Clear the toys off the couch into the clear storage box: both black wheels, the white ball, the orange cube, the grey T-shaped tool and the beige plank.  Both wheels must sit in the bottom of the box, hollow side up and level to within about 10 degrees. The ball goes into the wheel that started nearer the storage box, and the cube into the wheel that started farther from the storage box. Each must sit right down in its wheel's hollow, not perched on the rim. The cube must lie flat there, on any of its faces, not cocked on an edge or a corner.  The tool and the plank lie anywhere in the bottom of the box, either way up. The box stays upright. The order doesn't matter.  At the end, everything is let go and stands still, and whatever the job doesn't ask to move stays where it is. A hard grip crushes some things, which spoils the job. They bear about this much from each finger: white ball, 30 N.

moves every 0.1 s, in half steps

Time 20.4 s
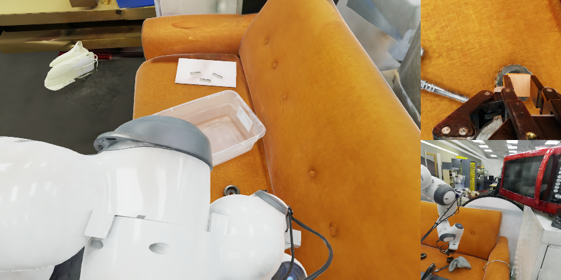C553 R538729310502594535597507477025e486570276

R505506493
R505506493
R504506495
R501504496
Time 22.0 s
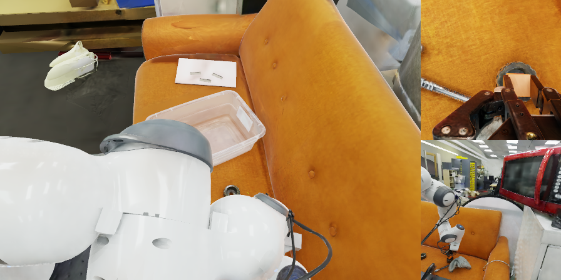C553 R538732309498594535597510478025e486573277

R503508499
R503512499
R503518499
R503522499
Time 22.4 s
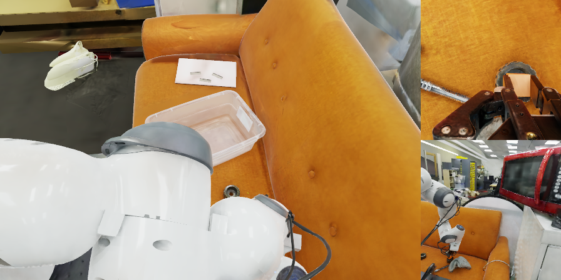C553 R538734309499594535597510478025e486574277

R502518501
R502520501
R502520501
R503514499
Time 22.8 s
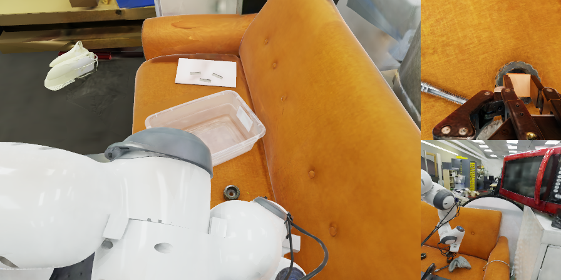C553 R538736310499594535597510478025e486576278

R503510499
R503506499
hold
hold
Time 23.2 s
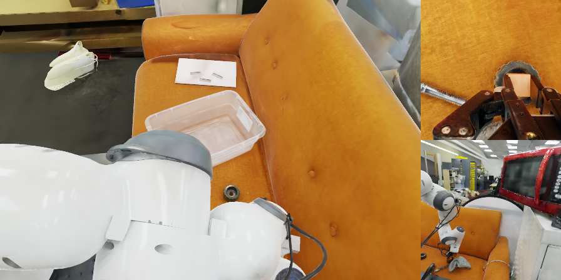C553 R538737309499594535597510477025e486578278

hold
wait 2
R500500500501500498540
R501500498501500498540
R501500498501500498540
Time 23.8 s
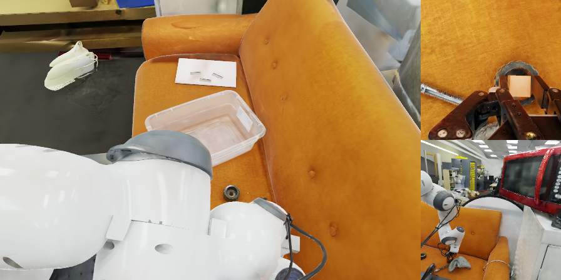C553 R538737310499594535597510478039e486578278

R501500498501500498540
R501500498501500498538
R501500498501500498528
R501498498501500498519
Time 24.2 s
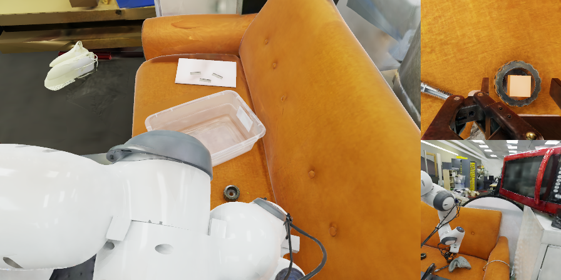C553 R538737309499594535597509478076e486578278

R501498498500502500510
R500498500
hold
hold
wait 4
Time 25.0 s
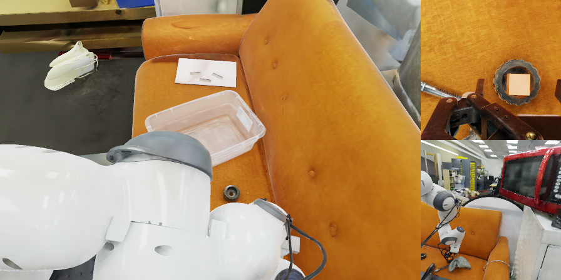C553 R538738309499594535597509478082e486578278

R499514504
R498528506
R498540506
R500546506
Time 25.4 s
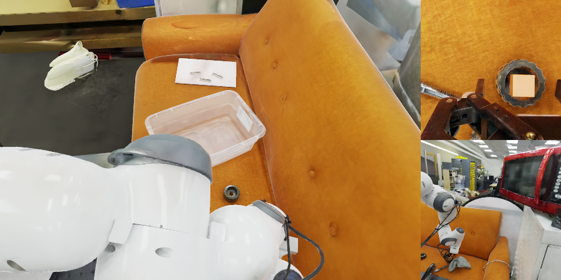C553 R537740309499594535597510477082e485580278

R502546505
R504542506
R507532505
R509520505
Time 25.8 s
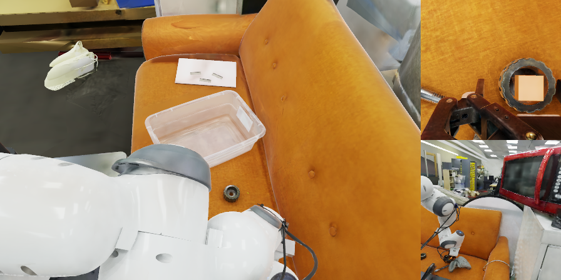C553 R536745310499593536597510476082e485584278

R509512503499496497460
R509508503499496497460
R508506503499496497460
R506506502499496497460
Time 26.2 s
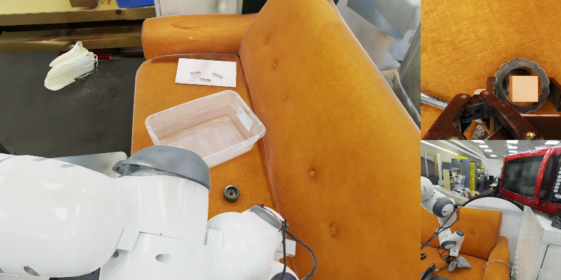C553 R537745310499593536597510476062e485585278

R504506501499496497460
R502506501498496499460
R500506500498498499460
R498506499
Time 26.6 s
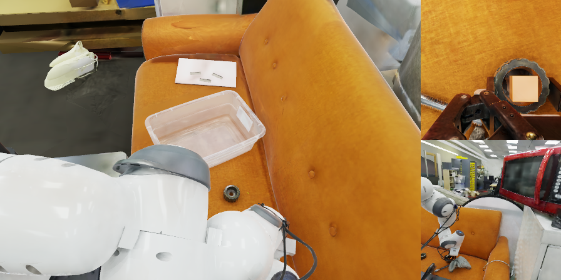C553 R538745310500593535597509477062e485586279

R497506497
R497506497
R497506497
R485474512
R476442527
R459416562
R443394595500500500490
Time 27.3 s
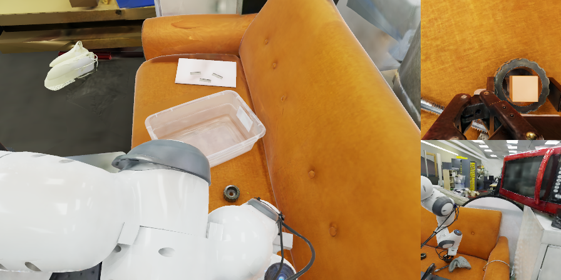C553 R536743315501594535597507478062e485583280

R443388603
R441392596501500503490
R442400581499500504490
R453420549
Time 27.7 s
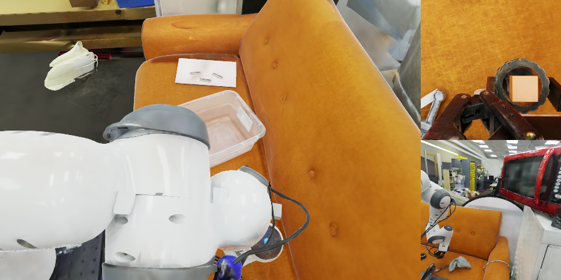C553 R531734330502594535598505480062e486576285

R456424546498500506490
R457426551
R457422563501500504490
R463430551
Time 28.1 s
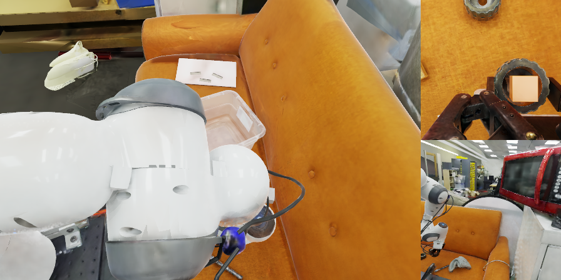C553 R526728340501594535598505483062e486570290

R460428554
R459426556499502504490
R457422563
R464430549
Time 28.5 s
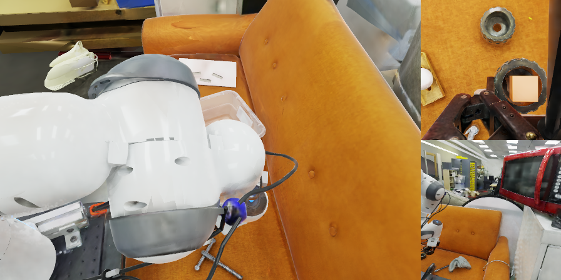C553 R522723350501593535599505484062e486566296

R462428553497500503490
R460428554
R457424561497500501490
R464432547
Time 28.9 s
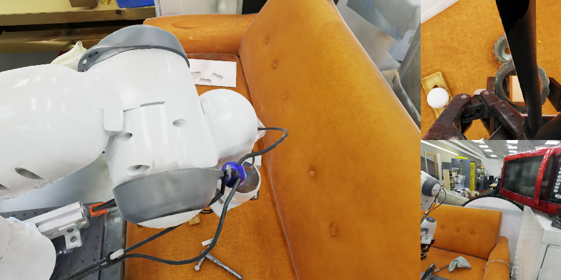C553 R518718361501594535599504486062e484562302

R461430550
R461430552499502504490
R458426559499500504490
R465432545
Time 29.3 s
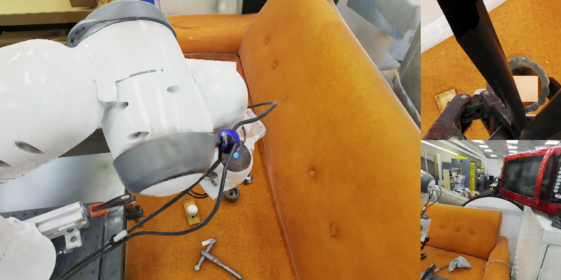C553 R514713370501594535599504488062e482558309

R464430549
R461430552497502503490
R459428558497502501490
R464436542
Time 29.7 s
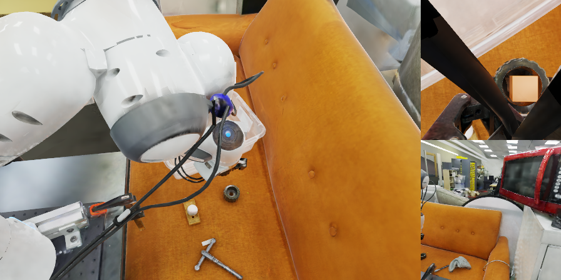C553 R510707381501594535599503489062e479554317

R463440546497500503490
R464444549
R461446556497500503490
R468452544
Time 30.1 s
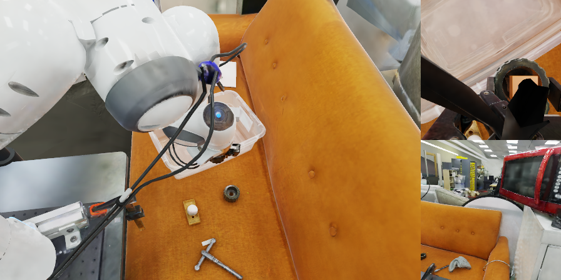C553 R505704391501594535600502491062e474551324

R468460555
R471470560499502504490
R468478572
R474480557501502504490
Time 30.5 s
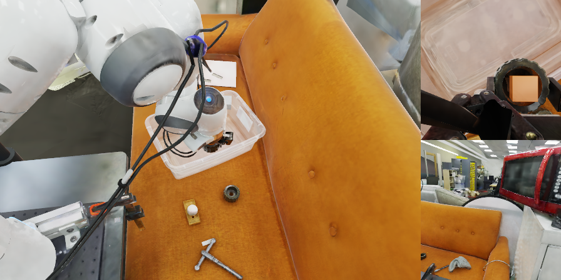C553 R500702400502594534600501493062e469550332

R472494560501500504490
R474508561
R474524567500500506490
R481522555500502506490
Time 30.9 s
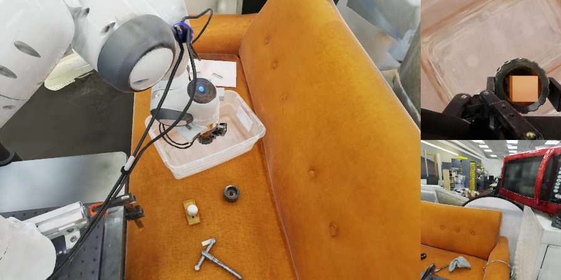C553 R496704410501594534600500495062e465553339

R480534557
R480542557501502504490
R480552563
R487540550
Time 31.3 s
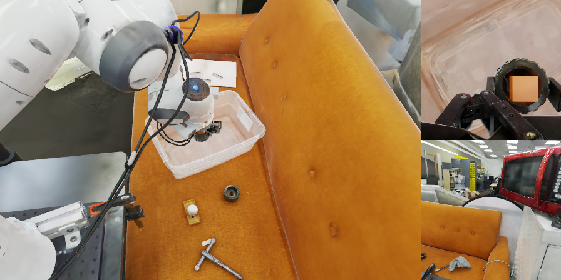C553 R492711417501594534600500496062e460560346

R488548553501502504490
R487552555
R488560559501500504490
R491546550
